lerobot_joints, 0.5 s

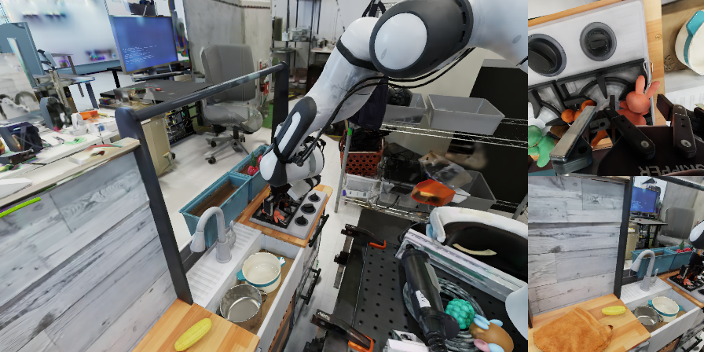R joints -16 62 -4 -93 16 162 -23, 621 -229 47, 11 0 -99, 17 99 2, 65. Camera 306 434 644, 41 -75 -52, -88 -48 0
{"j1.pos": -16.0, "j2.pos": 62.3, "j3.pos": -4.0, "j4.pos": -93.5, "j5.pos": 16.1, "j6.pos": 161.9, "j7.pos": -22.9, "grip.pos": 72}

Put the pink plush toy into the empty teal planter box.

{"j1.pos": -15.1, "j2.pos": 62.9, "j3.pos": -5.0, "j4.pos": -92.6, "j5.pos": 16.0, "j6.pos": 161.5, "j7.pos": -21.1, "grip.pos": 72}
